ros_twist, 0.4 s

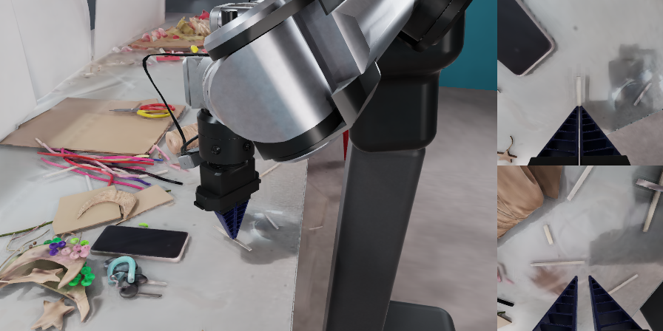R 259 -81 42, 0 0 -100, -93 -36 0, 18. L 210 251 39, 0 0 -100, -56 -83 0, 4. Camera 71 831 520, 16 -85 -50, -98 -19 0

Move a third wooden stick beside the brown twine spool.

right_twist: {linear: {x: -0.096, y: 0.039, z: 0.001}, angular: {x: 0.01, y: 0.00, z: -0.54}}
right_gripper: {position: 0.019}
left_twist: {linear: {x: 0.000, y: 0.000, z: 0.000}, angular: {x: 0.00, y: 0.00, z: 0.00}}
left_gripper: {position: 0.000}
